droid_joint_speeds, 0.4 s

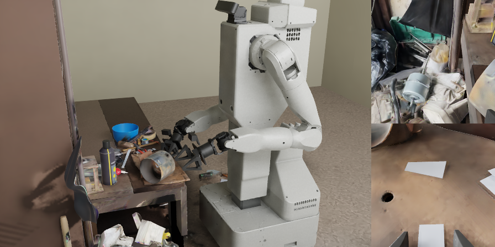R joints 24 -18 12 112 -7 -22 22, 424 -92 21, 68 57 -46, 59 -80 -12, 35. L joints -30 3 2 -126 4 27 0, 451 236 137, 94 0 -35, 0 -100 1, 90. Camera 961 1703 882, -32 -88 -34, -94 34 0

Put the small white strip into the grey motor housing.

[-0.01, -0.02, 0.00, -0.03, -0.01, 0.03, 0.03, 0.67, 0.00, 0.00, 0.00, 0.00, 0.00, 0.00, 0.00, 0.01]
